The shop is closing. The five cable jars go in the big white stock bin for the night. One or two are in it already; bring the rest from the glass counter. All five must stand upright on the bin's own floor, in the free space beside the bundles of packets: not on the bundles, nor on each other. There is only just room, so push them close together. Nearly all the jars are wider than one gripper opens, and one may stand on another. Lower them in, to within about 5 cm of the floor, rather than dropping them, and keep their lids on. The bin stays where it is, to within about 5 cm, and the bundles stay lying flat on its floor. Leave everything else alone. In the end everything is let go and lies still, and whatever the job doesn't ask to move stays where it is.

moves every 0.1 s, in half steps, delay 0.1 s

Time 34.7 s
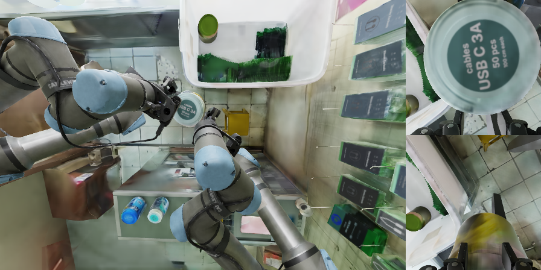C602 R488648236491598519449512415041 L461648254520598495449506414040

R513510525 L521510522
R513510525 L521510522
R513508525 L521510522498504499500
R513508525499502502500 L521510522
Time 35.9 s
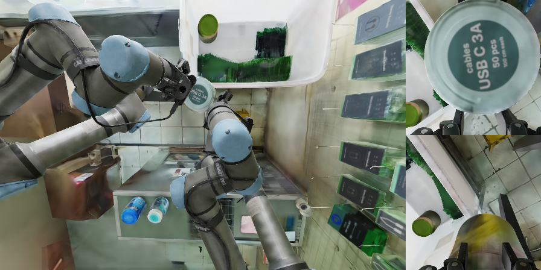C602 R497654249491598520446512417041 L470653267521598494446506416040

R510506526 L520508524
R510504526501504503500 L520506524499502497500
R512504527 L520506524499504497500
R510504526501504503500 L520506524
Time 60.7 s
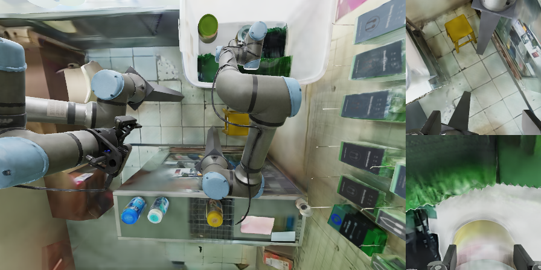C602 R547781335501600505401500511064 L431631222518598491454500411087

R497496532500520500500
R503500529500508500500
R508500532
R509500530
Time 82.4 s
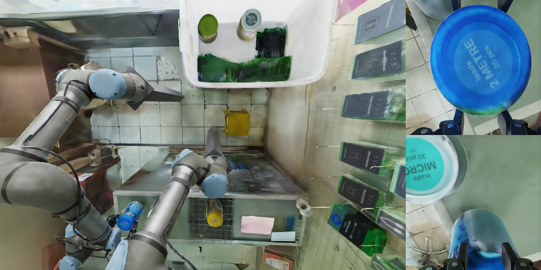C602 R382707068481598503466496406041 L355707078506599489465491407040

R492494499 L513492495
R491494500 L513492495
R493494501 L513492495
R493494501 L513492495
R493494501 L513492495
R493494501 L511492494
R493494501 L509496495
R493494501 L509496495
R493494501 L509496495
R493494501 L510498498
R493494501 L510498498
R493494501 L510498498
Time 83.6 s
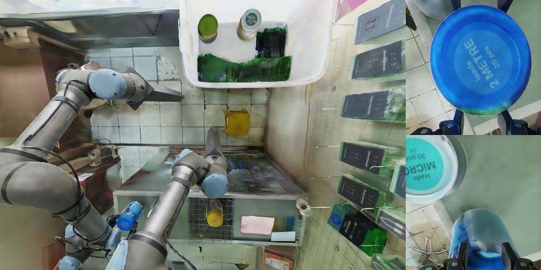C602 R381707068481598503466496406041 L355707077506599488465491407040

R493494501 L510496498
R493494501 L510496498
R493494501 L510496498
R493494501 L510496498
R493494501 L510496498
R493496501 L510496498
R495498502 L510496498
R495498502 L510496498
R495498502 L510496498
R495496502 L510496498
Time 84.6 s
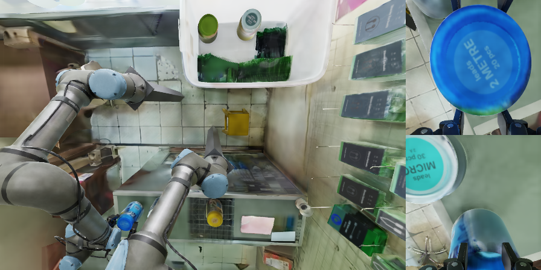C602 R381707068481598503466496406041 L355707077506599488465491407040

R495496502 L510496498
R495496502 L510496498
R495496502 L510496498
R495496502 L510496498
R495496502 L510496498
R495496502 L510496498
R495496502 L510496498
R496490505 L512490498
R497482507 L514482502
R506470527 L522470520
R513464540 L530462537
R524452560 L541450557
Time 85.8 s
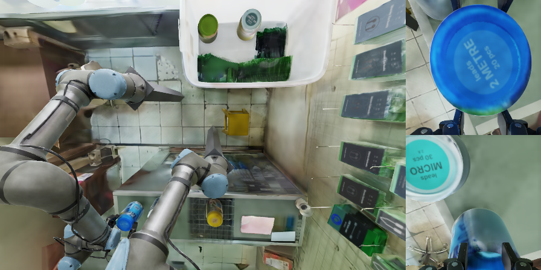C602 R383704070481598503466496406041 L356705080506599488465491407040

R530446567 L547444564
R535438576499502502500 L550438572498502499500
R535440576 L549438573
R534440578 L549438573
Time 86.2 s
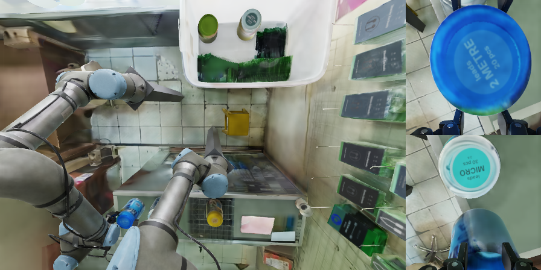C602 R389695082481598503465496406041 L362696092506599488464491407040

R535442576499504502500 L547438573
R533442575 L548440571
R533442575 L548440571499500497500
R531444574 L546442570
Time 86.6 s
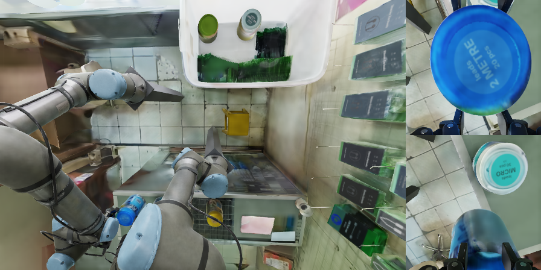C602 R396685096481598503464496407041 L369685106506599488464491407040

R532446573 L546444570498502499500
R533448571499502502500 L545444567
R531448570 L543446567
R530448567499504502500 L542446564
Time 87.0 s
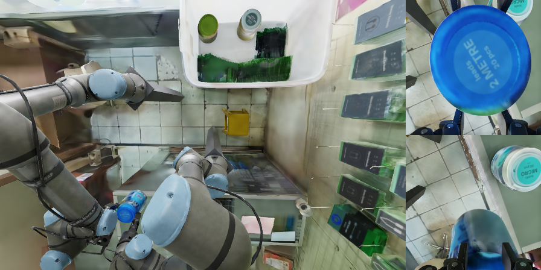C602 R403676108481598503463495407041 L376676119505599488463491408040

R530450567 L542448564499502497500
R529452565 L541448561
R529454565 L539450561
R528456562 L538452558
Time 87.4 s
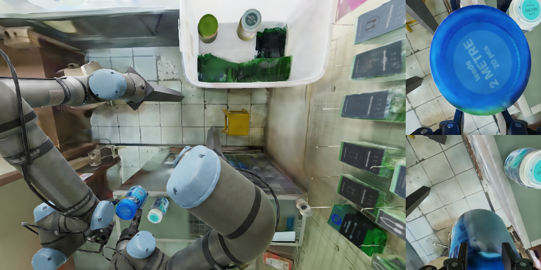C602 R409667120481598503462495408041 L382667131505599488461491408040

R528456560502502501500 L539452556
R527456559 L537454555
R526456557 L536454553
R524458556 L534456552498502499500
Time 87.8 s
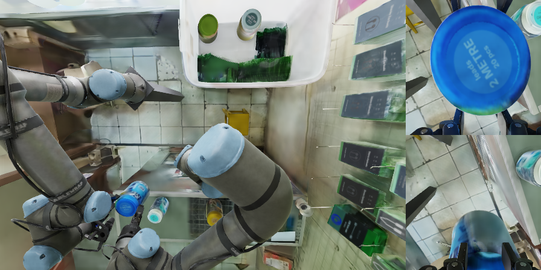C602 R415660131482598504462496408041 L388660142505599488461491408040

R523458553499502502500 L534458552
R523460553 L532458551
R523460553 L533458549
R522460551501502503500 L532460547
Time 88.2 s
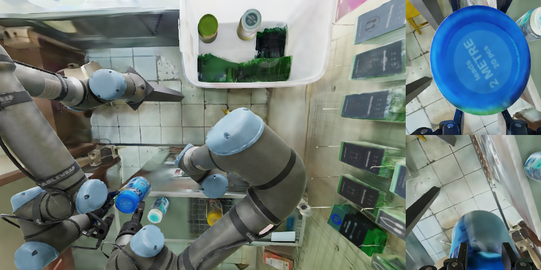C602 R419653140482598503461496408041 L393653152505599488460491409040

R522460551 L532460547
R520462550 L530462546
R522464551 L530462546498502499500
R517470540 L528470536
